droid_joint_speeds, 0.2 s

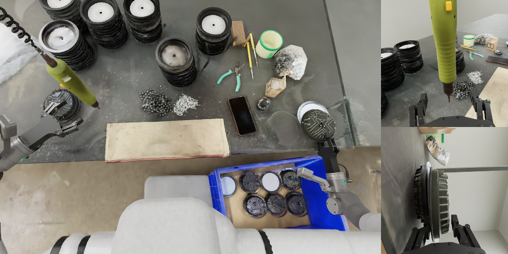R joints 5 99 -83 -86 -1 -14 -78, 319 -579 53, 100 6 -1, 1 0 100, 34. L joints 54 54 -64 -119 -68 20 -51, 365 312 237, 69 -71 -14, -71 -70 0, 72. Camera 148 -7 856, 26 -5 -96, -2 -100 5

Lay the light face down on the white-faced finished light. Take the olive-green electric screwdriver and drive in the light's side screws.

[0.00, 0.01, 0.00, -0.02, 0.00, 0.01, 0.00, 0.77, 0.00, 0.00, 0.00, 0.00, 0.00, 0.00, 0.00, 0.00]
